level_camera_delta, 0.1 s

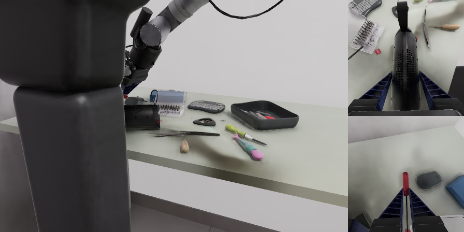R -183 236 951, -52 76 38, 59 -1 81, 16. L -150 272 774, 61 79 6, 9 1 -100, 73. Camera 300, 0 32 95, 100 0 0

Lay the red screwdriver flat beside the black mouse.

R473510510499500501484 L500500500500500500460
